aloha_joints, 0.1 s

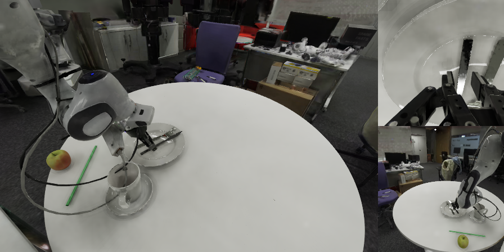R joints 12 32 -13 -136 14 188 11, 564 -56 34, 33 -13 -94, 39 92 1, 31. Camera 238 -402 511, 68 37 -63, 50 -87 3
[0.215, 0.565, -0.228, -2.378, 0.239, 3.279, 0.190, 0.35]

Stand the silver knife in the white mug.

[0.209, 0.614, -0.221, -2.343, 0.240, 3.307, 0.194, 0.36]
